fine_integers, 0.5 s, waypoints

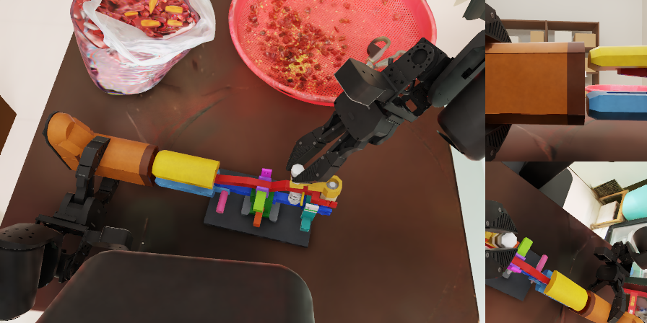R 369 -114 211, -33 58 -75, 90 43 -7, 20. L 445 256 97, 99 -14 0, 0 0 -100, 88. Camera 73 -45 819, 45 4 -89, 9 -100 0
36876,-11352,21091,-13388,-20627,-4229,1972,44539,25572,9723,-11458,13111,-13073,8795

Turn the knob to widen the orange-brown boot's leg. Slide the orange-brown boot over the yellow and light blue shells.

36875,-11352,21090,-13374,-20632,-4246,788,44466,24391,9739,-11451,13109,-13101,7618
